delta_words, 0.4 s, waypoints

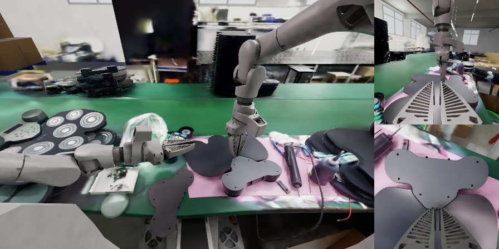R 216 490 462, 3 100 -9, -90 -1 -43, 10. L 15 407 427, 93 13 33, 35 -10 -93, 13. Base. Camera 558, 0 59 81, 100 -1 0

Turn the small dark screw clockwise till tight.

R down 1 tipaway 0 open 2 L left 40 up 19 near 5 tipaway 0 open 1 B500500500
